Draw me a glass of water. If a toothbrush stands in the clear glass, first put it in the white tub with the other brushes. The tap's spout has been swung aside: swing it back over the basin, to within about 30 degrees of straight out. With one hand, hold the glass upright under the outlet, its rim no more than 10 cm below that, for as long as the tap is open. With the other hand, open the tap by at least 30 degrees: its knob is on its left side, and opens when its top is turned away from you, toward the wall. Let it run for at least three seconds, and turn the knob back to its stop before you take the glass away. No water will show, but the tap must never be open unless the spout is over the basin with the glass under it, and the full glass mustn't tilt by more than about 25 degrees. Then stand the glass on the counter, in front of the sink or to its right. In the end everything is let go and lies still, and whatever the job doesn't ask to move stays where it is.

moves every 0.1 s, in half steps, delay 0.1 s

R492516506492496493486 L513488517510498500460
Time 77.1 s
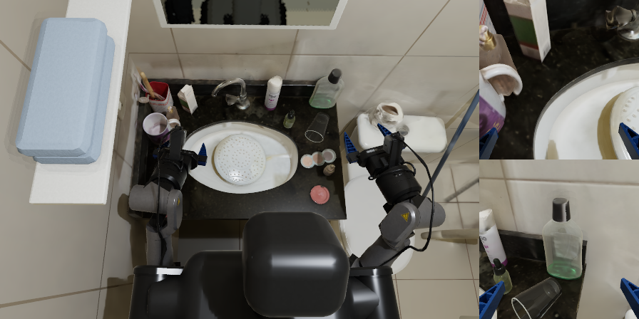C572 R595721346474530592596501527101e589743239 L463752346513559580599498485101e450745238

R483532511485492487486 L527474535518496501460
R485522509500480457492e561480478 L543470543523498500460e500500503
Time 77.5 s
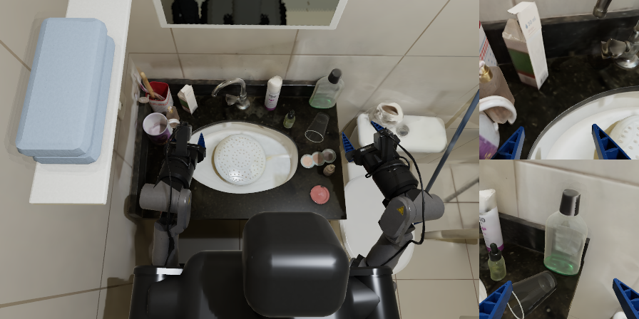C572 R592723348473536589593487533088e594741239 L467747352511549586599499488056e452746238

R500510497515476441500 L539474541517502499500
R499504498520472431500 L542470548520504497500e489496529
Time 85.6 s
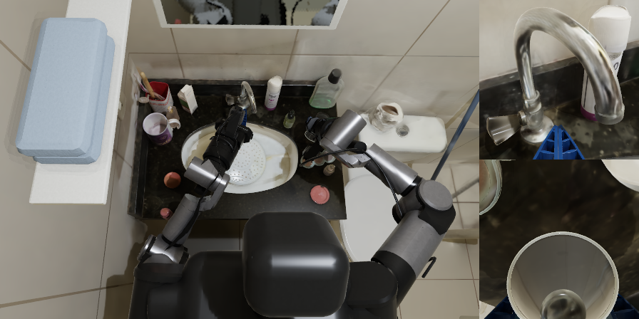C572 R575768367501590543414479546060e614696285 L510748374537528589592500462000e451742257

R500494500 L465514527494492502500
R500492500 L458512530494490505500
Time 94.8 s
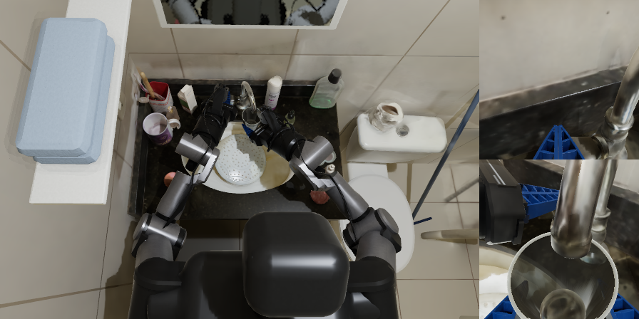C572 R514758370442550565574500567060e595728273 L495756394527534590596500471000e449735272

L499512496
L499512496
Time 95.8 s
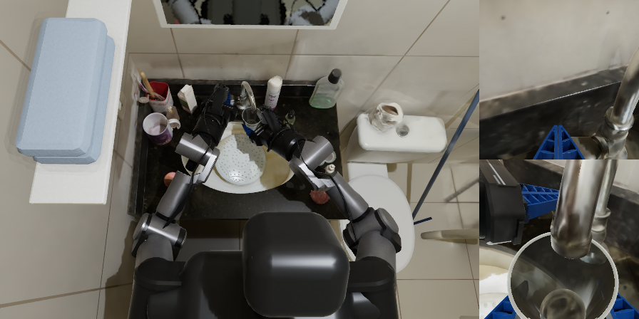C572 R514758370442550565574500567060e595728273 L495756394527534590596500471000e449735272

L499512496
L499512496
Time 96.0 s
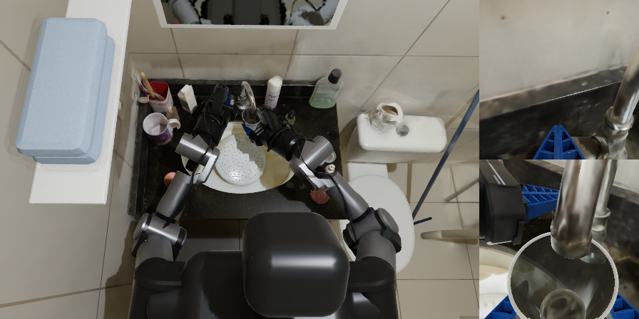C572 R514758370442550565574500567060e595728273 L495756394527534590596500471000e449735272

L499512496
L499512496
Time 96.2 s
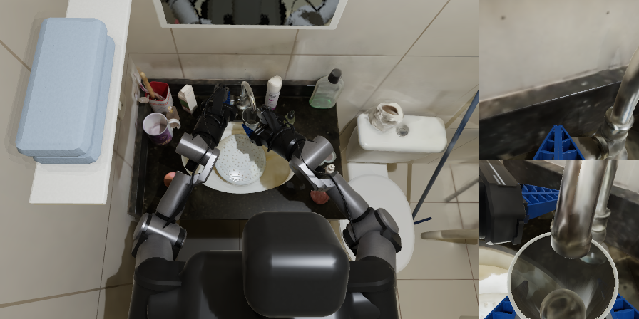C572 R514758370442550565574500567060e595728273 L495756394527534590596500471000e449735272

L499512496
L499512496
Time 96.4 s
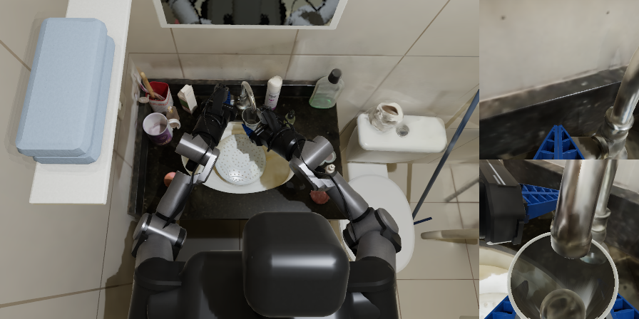C572 R514758370442550565574500567060e595728273 L495756394527534590596500471000e449735272

L499512496
L499512496
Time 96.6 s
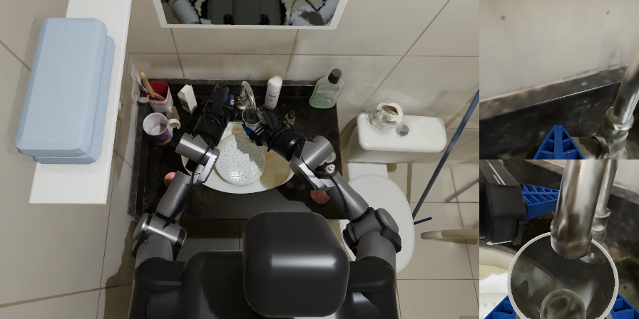C572 R514758370442550565574500567060e595728273 L495756394527534590596500471000e449735272

L499512496
L499512496
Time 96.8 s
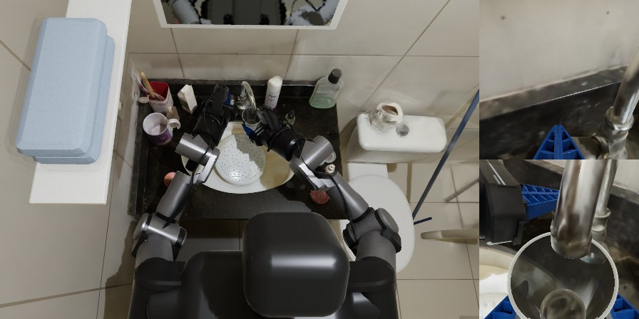C572 R514758370442550565574500567060e595728273 L495756394527534590596500471000e449735272

L499512496
L501512484
L502510476
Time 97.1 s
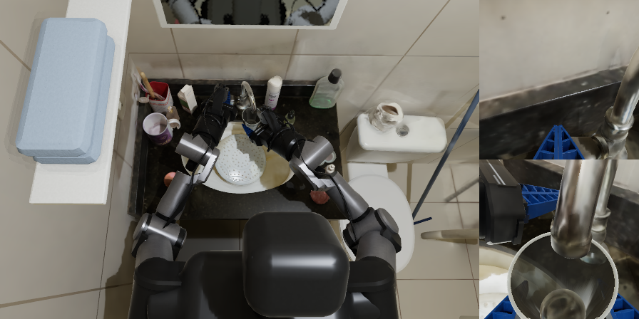C572 R514758370442550565574500567060e595728273 L495756394527534590596500471000e449735271

L501516469
L501522469
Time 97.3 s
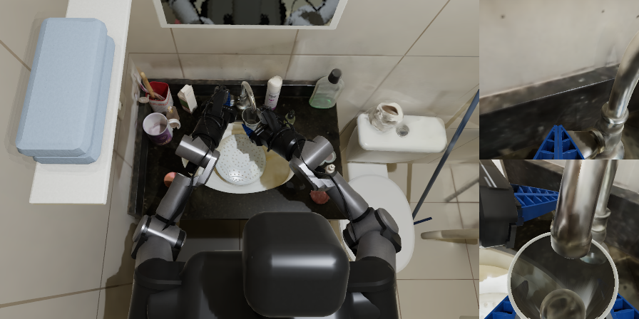C572 R514758370442550565574500567060e595728273 L495756392527533590596501471000e449736270

L502530470
L502536470493500500500
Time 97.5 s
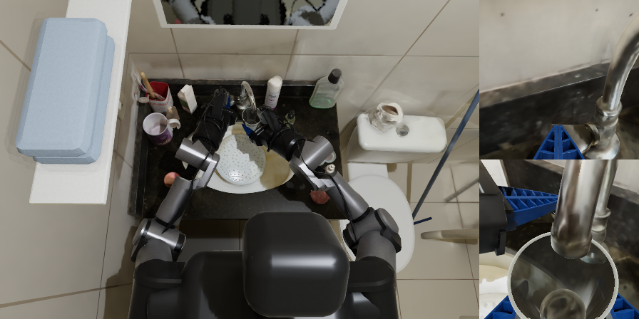C572 R514758370442550565574500567060e595728273 L495756390527533590596501471000e449737268

L502536473493500500500
L502536476494500502500
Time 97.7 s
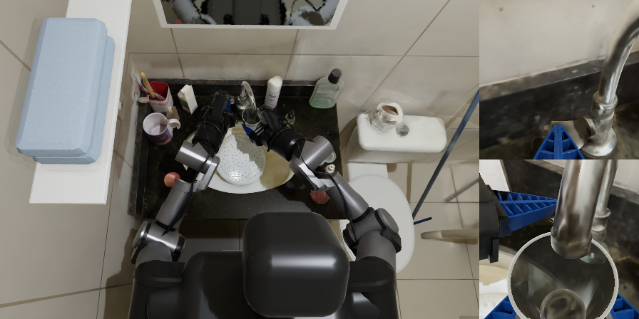C572 R514758370442550565574500567060e595728273 L495756389527532591596500471000e449738266

L501532482494500502500
L502528486493500500500
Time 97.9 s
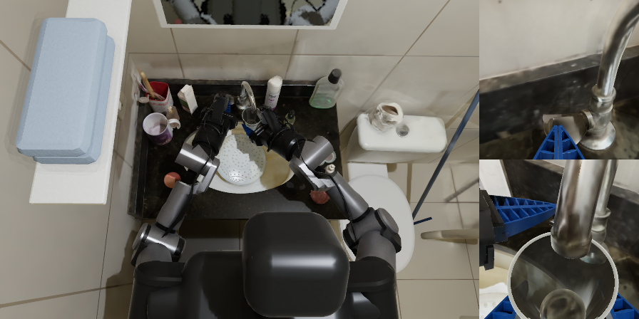C572 R514758370442550565574500567060e595728273 L495757388527533591596501471000e449738265

L504522472493500500500
L506518458
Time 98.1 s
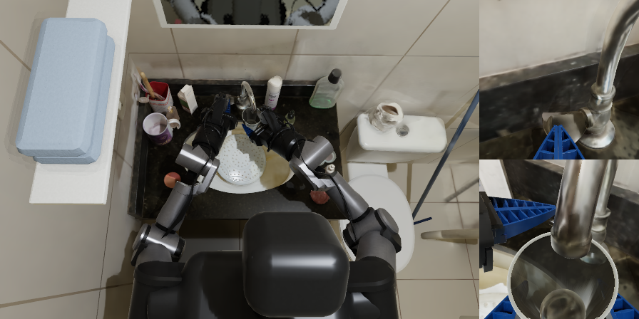C572 R514758370442550565574500567060e595728273 L495758386527534590596500471000e449739264

L506510468
L510478467
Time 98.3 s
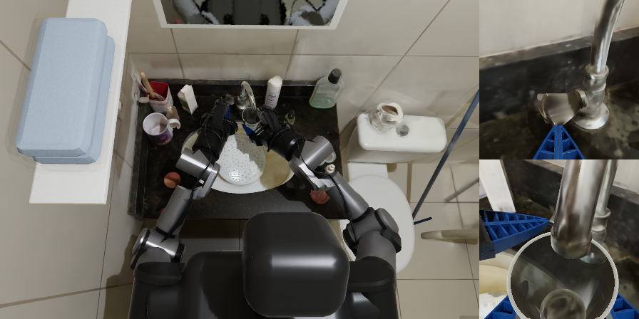C572 R514758370442550565574500567060e595728273 L495760383527536589596500471000e448740262

L514458456
L514468469
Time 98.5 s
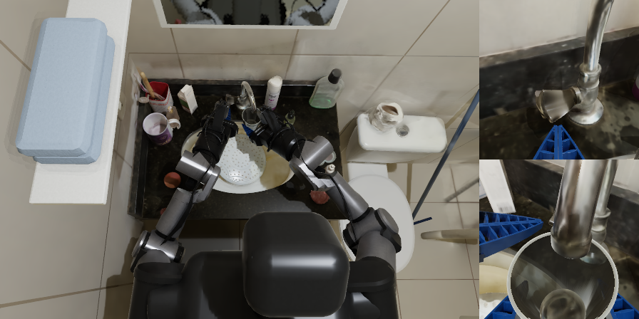C572 R514758370442550565574500567060e595728273 L496759381527536589596500471000e448740260

L506492488
L502504496
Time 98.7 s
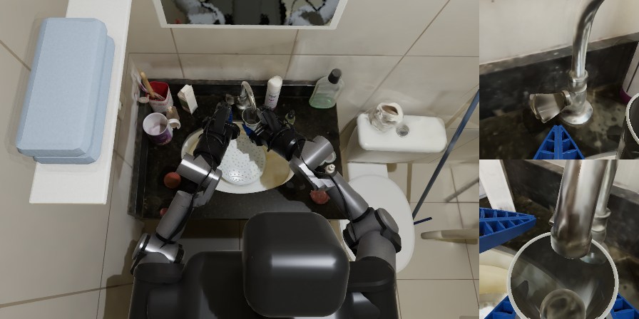C572 R514758370442550565574500567060e595728273 L497754377527536589596500471000e448741258

hold
hold
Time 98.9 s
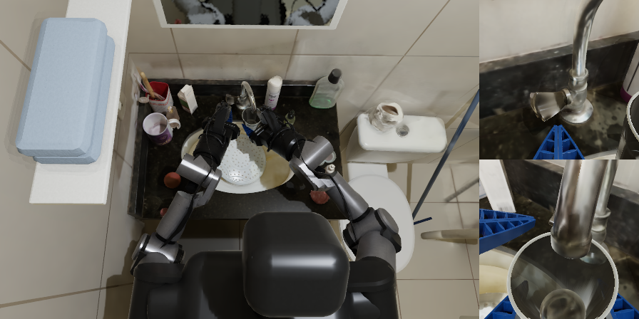C572 R514758370442550565574500567060e595728273 L497754377527536589596500471000e448741258

hold
R507498480497490500490
R515496461494480499490
R523494445496476498490
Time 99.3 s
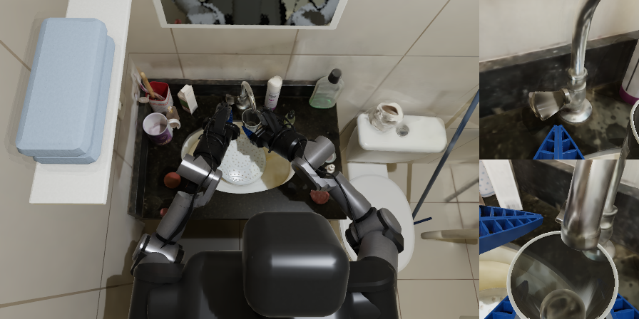C572 R515758367438550561571502571060e598727273 L497755377527536589596500471000e448741258

R520490434497478500490
R520494427497478500490
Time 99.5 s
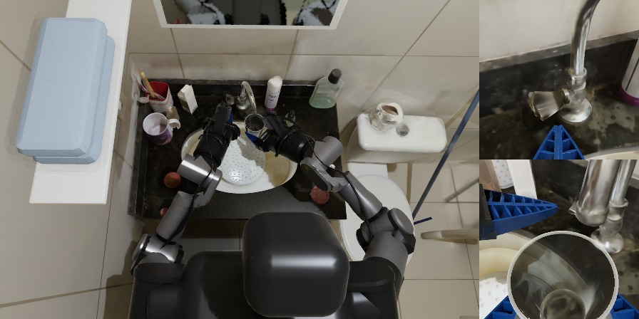C572 R517756361434551555565503576060e604724272 L497755377527536589596500471000e448741258

R514498456499488498490
R513500457499490498490
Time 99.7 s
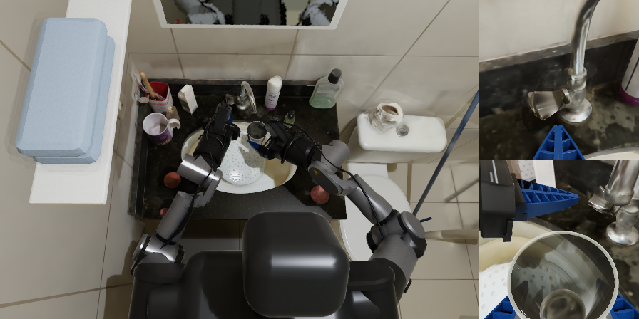C572 R518756355430551550559503580060e609722269 L497755377527536589596500471000e448741258

R511496439497486500490
R517498427497486500490e537494459
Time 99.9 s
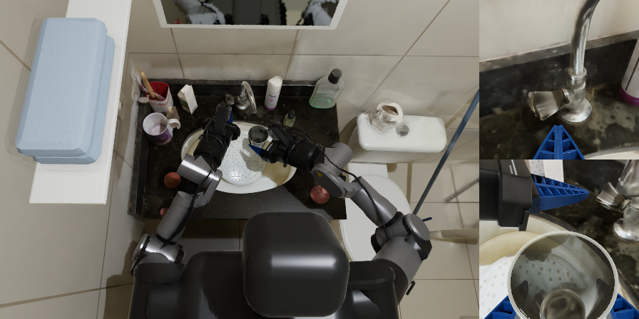C572 R519755350428552546556504583060e612721267 L497755377527536589596500471000e448741258

R512498453500492500490e521500469
R512500453500492500490
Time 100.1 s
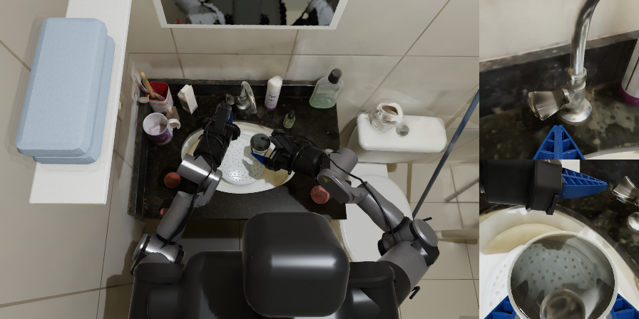C572 R520755343426552543552504585060e615720264 L497755377527536589596500471000e448741258

R514498439500490500490
R517502427500488500490
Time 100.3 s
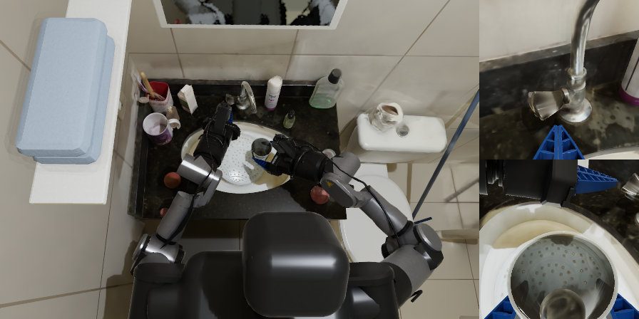C572 R521755338425552541550504587060e618719261 L497755377527536589596500471000e448741258

R512502453500492500490
R515504453499494498490
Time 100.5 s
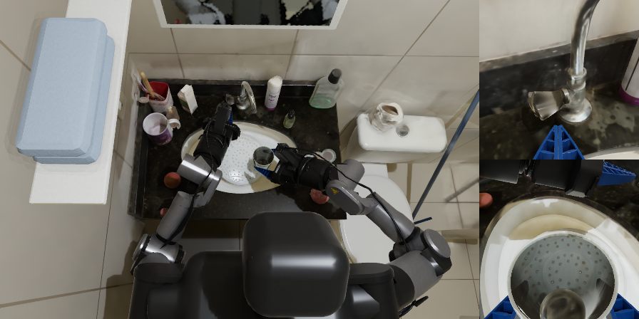C572 R522755332423552538546504589060e621718257 L497755377527536589596500471000e448741258

R516502439500492500490
R518506425500490500490e527488444
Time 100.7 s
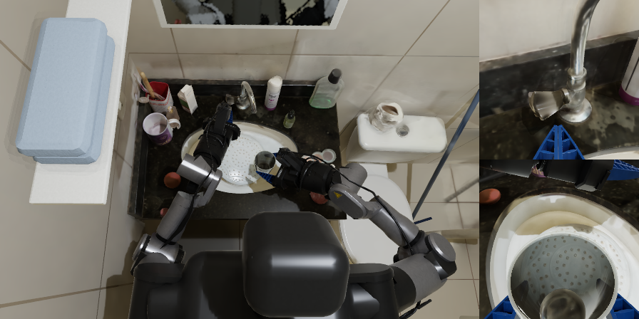C572 R524755327422551536544504590060e623716254 L497755377527536589596500471000e448741258

R512506453e514496462
R512508453500494500490
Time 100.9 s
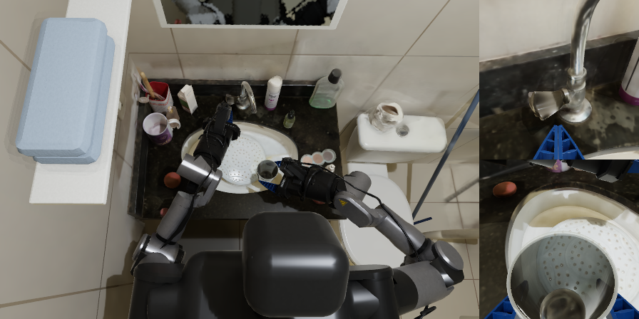C572 R525755321421551534541504591060e626715249 L497755377527536589596500471000e448741258

R516508445503492500490
R518512441500492500490
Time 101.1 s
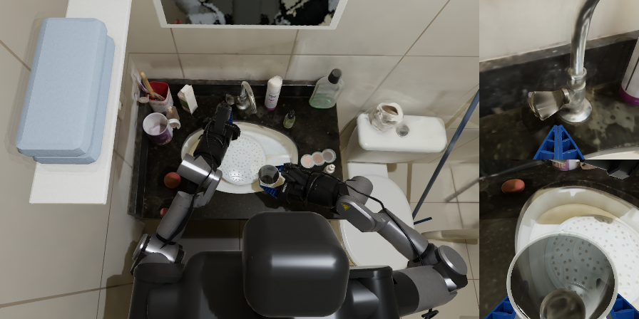C572 R526756316420551532539503592060e627714246 L497755377527536589596500471000e448741258

R513510452
R508506471500498500490
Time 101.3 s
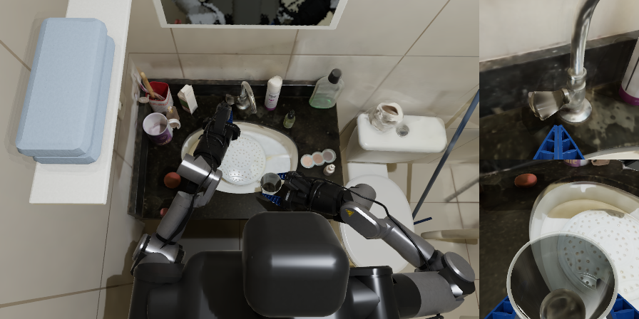C572 R528757311419551530536503593060e629712242 L497755377527536589596500471000e448741258

R505508476502496499490
R506508478504494499490
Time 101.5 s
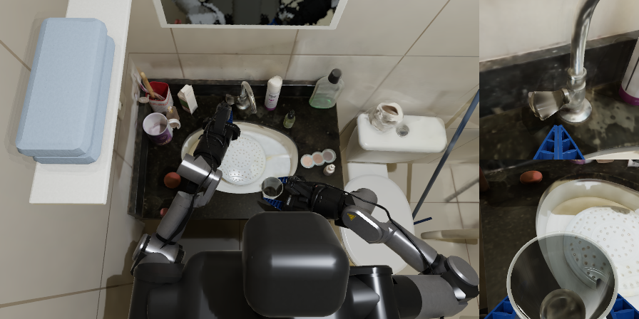C572 R528757308419550530536503593060e630711240 L497755377527536589596500471000e448741258

R506510478503494500490
R507510482
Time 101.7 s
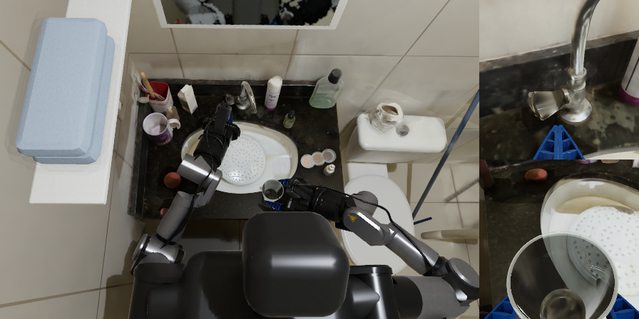C572 R529758306418550529533500594060e631710239 L497755377527536589596500471000e448741258

R506508488500498500490
R506506488
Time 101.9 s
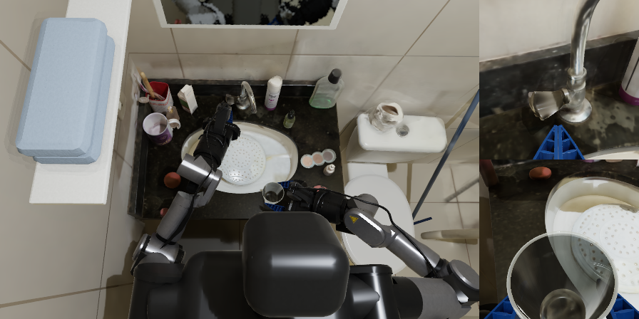C572 R529759304418550528532500595060e631710237 L497755377527536589596500471000e448741258

R505506491502498499490
R502510493
